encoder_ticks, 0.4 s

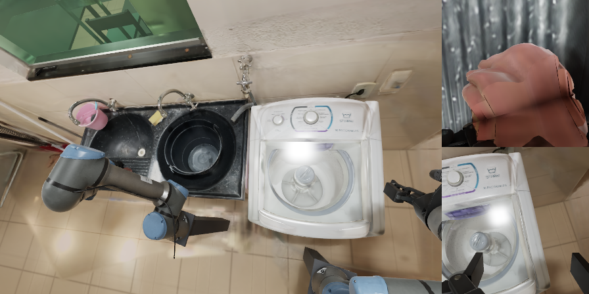R joints -72 -53 -112 -76 83 15, 369 -434 437, 50 2 -87, 0 -100 -2, 87. L joints -7 -115 -118 -40 99 159, 146 859 -25, -17 -4 -98, -96 -22 18, 72. Camera 192 -156 1120, 23 35 -91, 30 -91 -28
1225,1447,777,1180,2989,2219,87,1969,737,701,1594,3178,3856,72

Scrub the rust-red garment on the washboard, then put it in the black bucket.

1225,1447,777,1180,2989,2219,88,1955,763,712,1554,3178,3842,33
